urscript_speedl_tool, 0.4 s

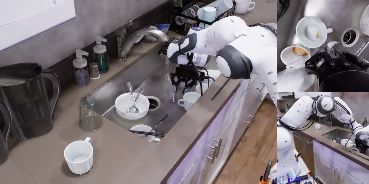R 209 898 1146, -15 99 1, -98 -15 11, 32. Camera 768, 0 62 78, 100 0 0

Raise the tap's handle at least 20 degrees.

speedl(in_tool([0.045, 0.073, -0.208, -0.19, -0.18, -0.32]), a=5)
rq_move(163)
